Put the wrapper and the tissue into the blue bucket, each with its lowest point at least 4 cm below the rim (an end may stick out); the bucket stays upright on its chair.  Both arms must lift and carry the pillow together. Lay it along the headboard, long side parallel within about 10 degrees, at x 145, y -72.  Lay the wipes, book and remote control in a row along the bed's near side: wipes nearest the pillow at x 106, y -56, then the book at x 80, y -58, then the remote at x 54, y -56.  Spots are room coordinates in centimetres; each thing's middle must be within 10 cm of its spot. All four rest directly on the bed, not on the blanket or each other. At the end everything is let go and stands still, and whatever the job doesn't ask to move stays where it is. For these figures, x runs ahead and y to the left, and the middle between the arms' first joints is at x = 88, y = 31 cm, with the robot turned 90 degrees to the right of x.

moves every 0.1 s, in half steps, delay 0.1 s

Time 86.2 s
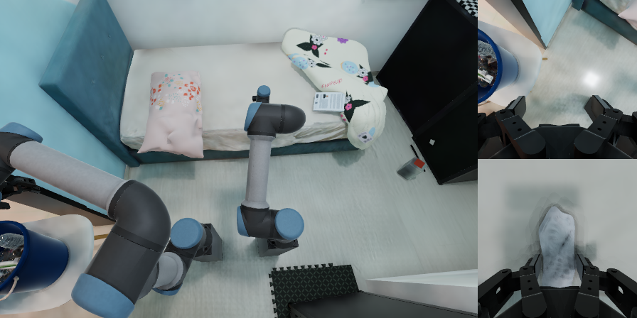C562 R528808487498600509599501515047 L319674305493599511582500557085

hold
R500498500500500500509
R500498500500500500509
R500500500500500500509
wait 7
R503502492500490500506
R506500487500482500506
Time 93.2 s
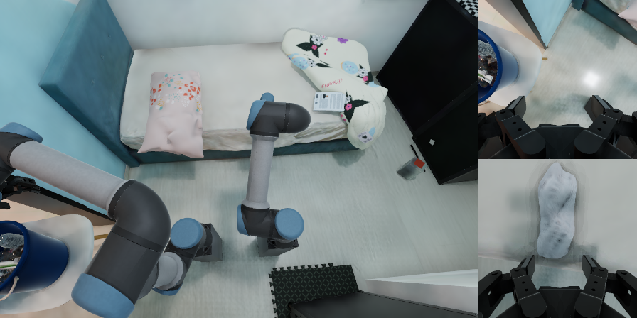C562 R532808474497599511597500522062 L319674305493599511582500557085

R502494488503506501500
R503494490503506501500
R501494493
R501494493504504500500
R501494493504504500500
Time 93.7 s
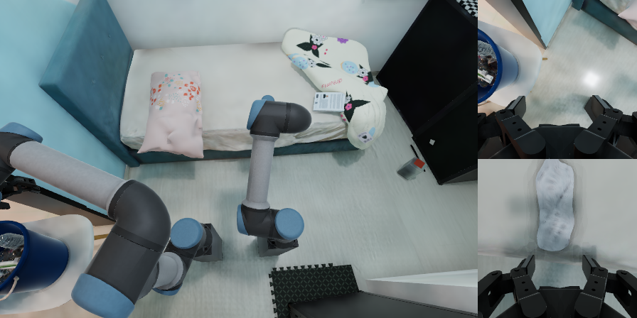C562 R532808472497599513598501519062 L319674305493599511582500557085

R501494493504506500500
R501494493
R502494495
R502494495502502499500
R501494497
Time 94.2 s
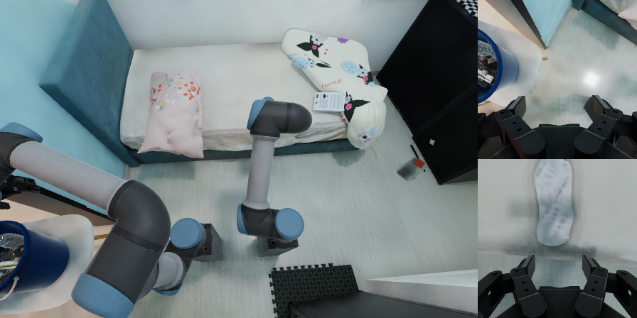C562 R532808471497599515599501516062 L319674305493599511582500557085

R502494495502504499500
R500496496
R502496495503504501500
R501494497
R502494495503504501500
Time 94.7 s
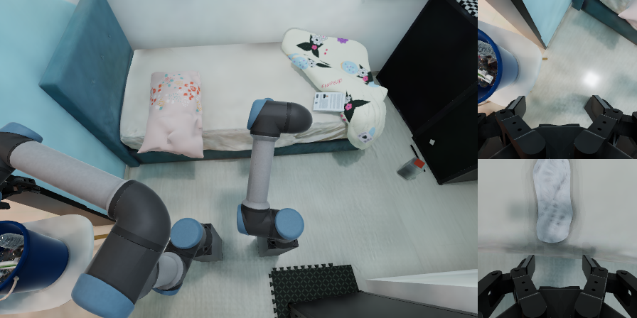C562 R533808469497599516599501514062 L319674305493599511582500557085

R500494496
R500496496
R501496497502502499500
R501496497
R500494500
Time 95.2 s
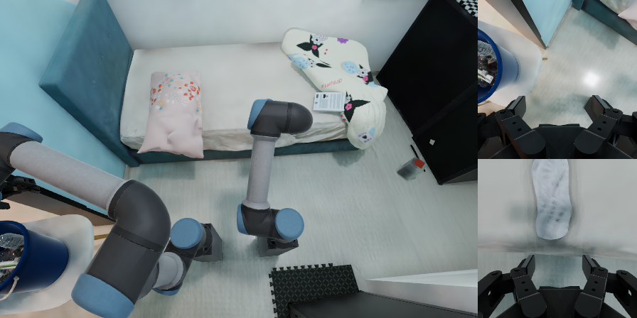C562 R533808468497599517599501513062 L319674305493599511582500557085

R500494500
R500494500
R500494500
R501496502
hold
hold
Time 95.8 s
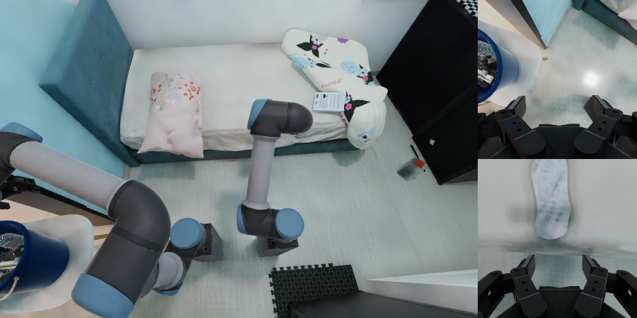C562 R533807468497598517599501512062 L319674305493599511582500557085

R500502500500500500488
R500504500500500500488
R500506500500500500489
R500506500
R499508498
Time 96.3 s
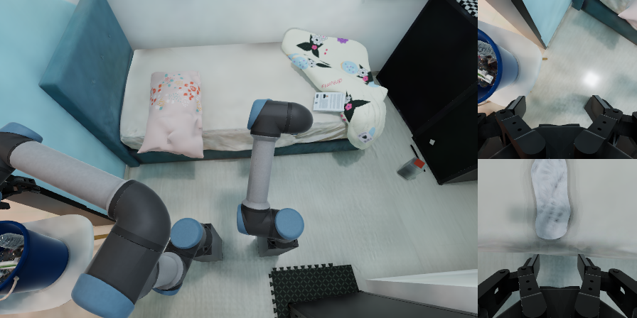C562 R533807469497598518599500512051 L319674305493599511582500557085

R499510498
R499512498
R499514498
R499512498
R499512498
R499512498
R499512498
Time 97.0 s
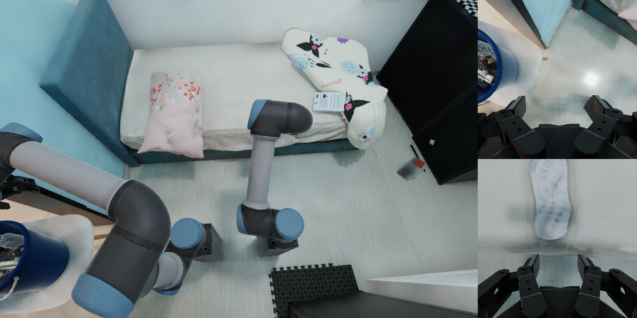C562 R533808469497598518599500512051 L319674305493599511582500557085

R499510498
R500510500
R500512500
R500500500
R500500500
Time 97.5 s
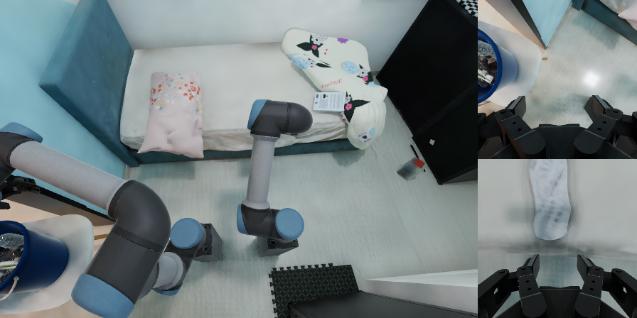C562 R533809469497598518599500512051 L319674305493599511582500557085

hold
R500504500
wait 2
R499500496
R500496494
R498496490
R501496491
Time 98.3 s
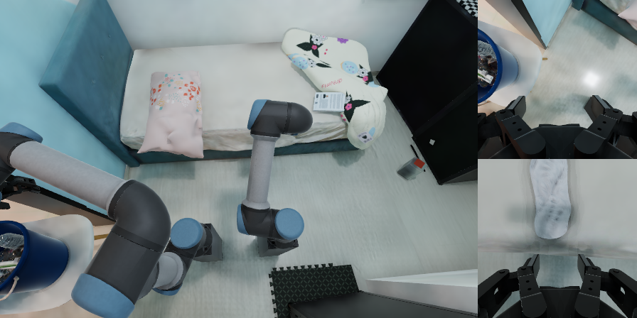C562 R533809468497598517599500512051 L319674305493599511582500557085

R501498491
R501496493
R500496494
R500494496
R502494495
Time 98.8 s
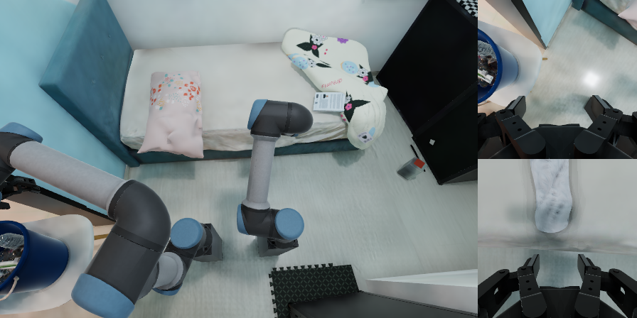C562 R533809466497599517599501512051 L319674305493599511582500557085

R502494495
R502494495
R501494497
R501494497
R501494497
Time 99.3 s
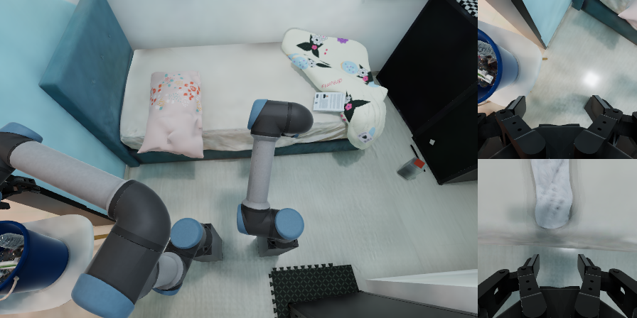C562 R533809465497599517599501512051 L319674305493599511582500557085

R502494495
R502494495
R502494495
R501494497
R502494499
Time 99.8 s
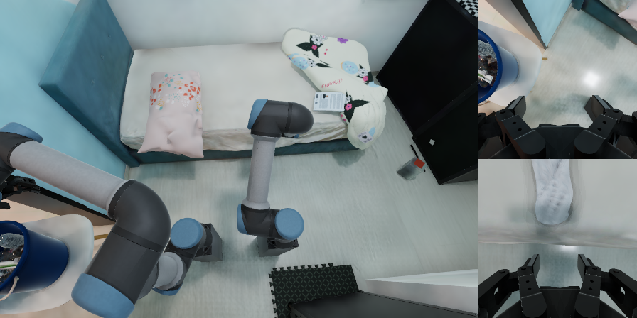C562 R533810463497599517599501512051 L319674305493599511582500557085

R503494501
R503494501
R500496500
hold
hold
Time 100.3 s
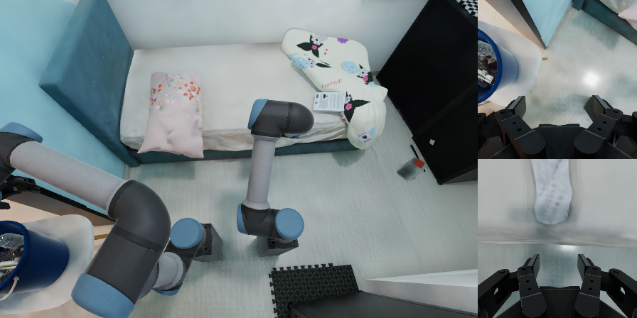C562 R533809464497598517599500512051 L319674305493599511582500557085

R500502500
hold
R500504500
R500506500
R500508500
R499510498
R499512498
R499510498
R499510498
R499510498
R500510500
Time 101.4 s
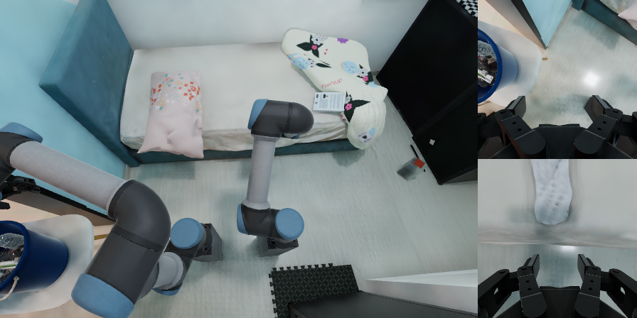C562 R533810463497598518599500512051 L319674305493599511582500557085

R500508504
R500504504
R499504503
R499502503
R499502503
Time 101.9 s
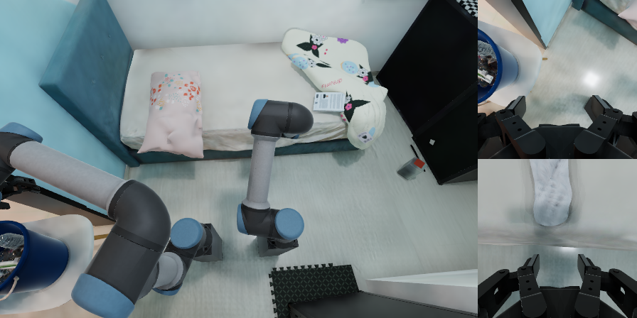C562 R533810464497598518599500512051 L319674305493599511582500557085

R498502505
R497504503
R497504503
R496504501
R497504503
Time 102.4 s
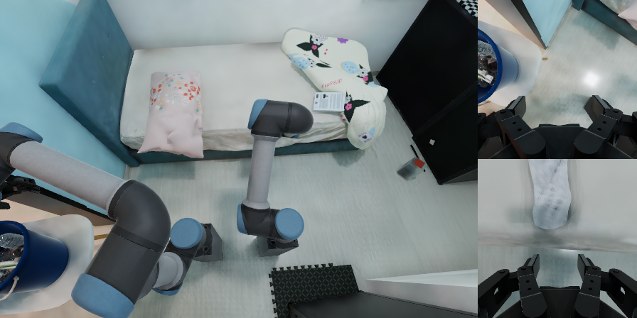C562 R533810465497598518599500512051 L319674305493599511582500557085

R497504503
R497504503
R497502503
R497502503
R495504504
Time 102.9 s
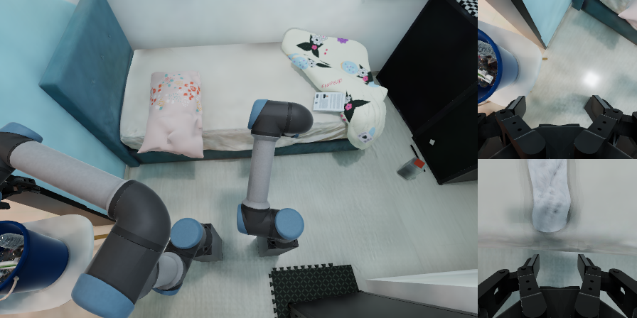C562 R533810466497598518599500512051 L319674305493599511582500557085

R495504504
R495504504
R497502503
R496504501
R496504501
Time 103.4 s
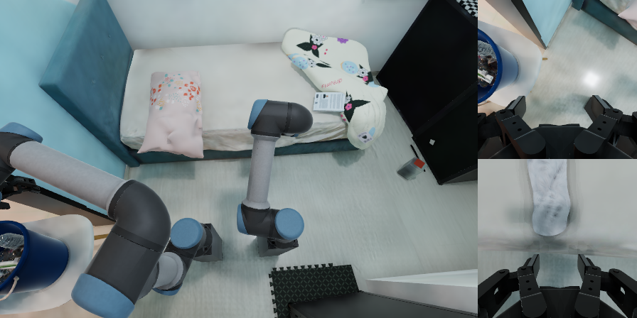C562 R533810467497598518599500512051 L319674305493599511582500557085

R500500500
hold
R499498498
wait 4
R499488496
R496476495
R490462508500500500481
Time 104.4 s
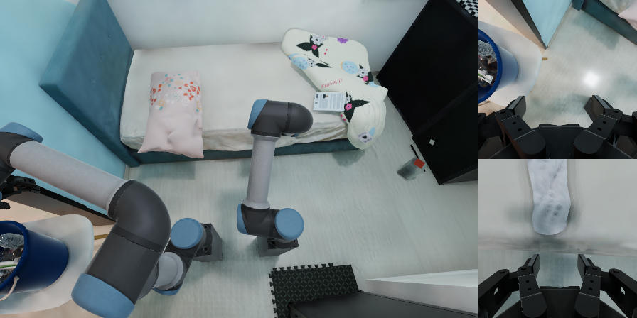C562 R533810467497598517599500512051 L319674305493599511582500557085

R485454527500500500481
R486466536500500500482
R491482536
R494496533
R494500533
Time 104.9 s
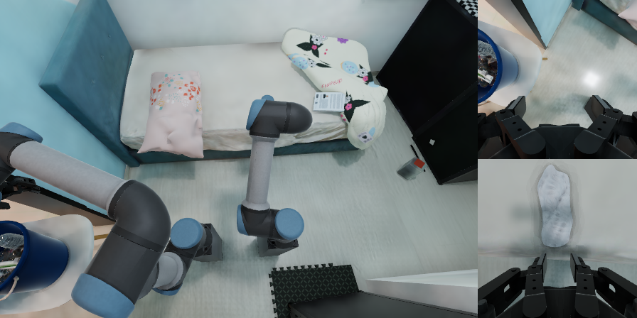C562 R531803472497598517599501512032 L319674305493599511582500557085

R494502533
R494504533
R493504531
R495504530
R495504530
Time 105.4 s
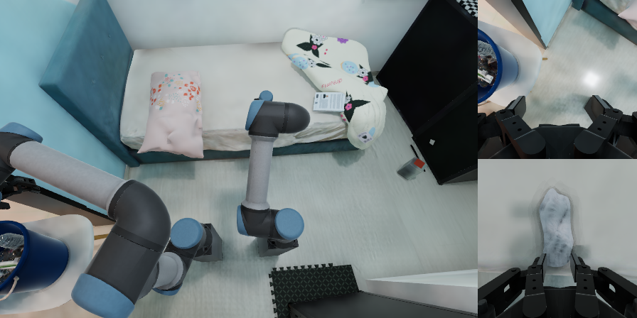C562 R530802480497598518599501512032 L319674305493599511582500557085

R495506530
R493506531
R493506531
R493506531
R494506528
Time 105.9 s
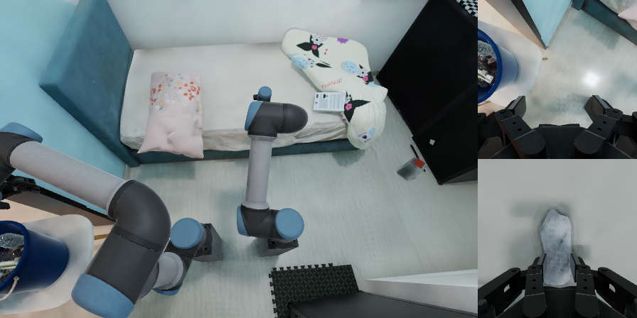C562 R528802488497598518599501512032 L319674305493599511582500557085

R495506530
R495506530
R493508531
R492508529
R493506531
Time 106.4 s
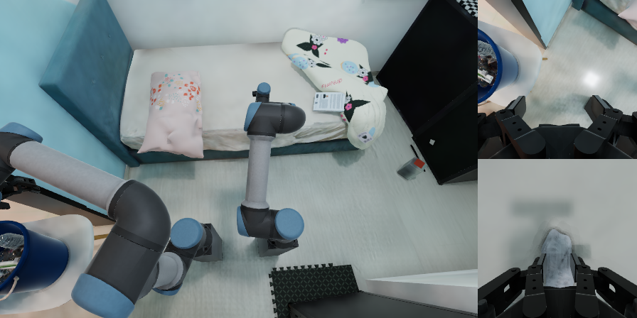C562 R527802495497598518599501512032 L319674305493599511582500557085

R495506530
R495506530
R494508528
R493506531
R493506531
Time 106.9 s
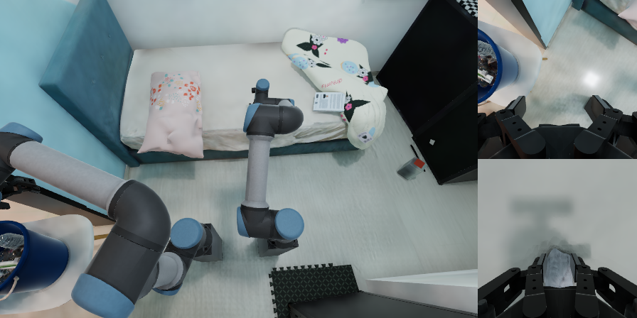C562 R526802502497598518599501512032 L319674305493599511582500557085

R495510530
R496516527
R498520527
R497524514
R498528501
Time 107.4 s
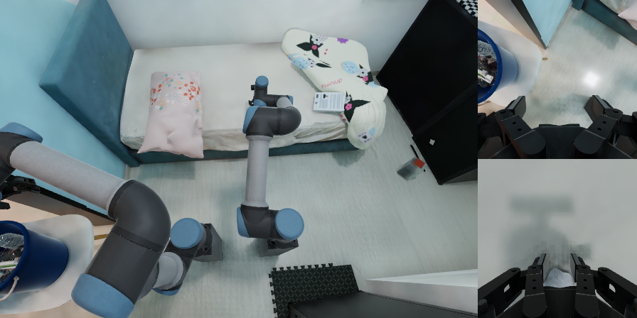C562 R525804510497598518599501512032 L319674305493599511582500557085

R499522481
R502514471
R503508464
R504502466
R505500470
